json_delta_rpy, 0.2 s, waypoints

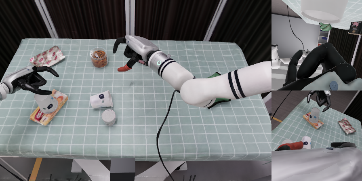R 459 44 238, -13 82 -56, 92 31 24, 61, tips -17 90 126, -27 140 144, -26 81 86, -46 82 82, -62 81 71. L 394 276 174, -1 -98 -18, 99 2 -16, 75, tips 10 84 132, 23 146 147, 27 81 88, 40 86 67, 56 85 55. Camera 20 -17 707, 56 0 -83, 3 -100 2

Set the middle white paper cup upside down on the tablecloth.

{"right": {"position": {"x": 13.2, "y": -15.9, "z": 9.9}, "rotation": {"roll": -9.4, "pitch": -1.9, "yaw": 1.7}, "grip": 0.59, "thumb": {"thumb_x": -0.1, "thumb_y": -0.4, "thumb_z": 0.4}, "index": {"index_x": 0.0, "index_y": 0.4, "index_z": 0.0}}, "left": {"position": {"x": -0.5, "y": 18.2, "z": -9.0}, "rotation": {"roll": 6.1, "pitch": -1.8, "yaw": -2.5}, "grip": 0.85, "thumb": {"thumb_x": -0.1, "thumb_y": 0.6, "thumb_z": -0.5}, "index": {"index_x": 0.1, "index_y": -0.8, "index_z": 0.0}}}
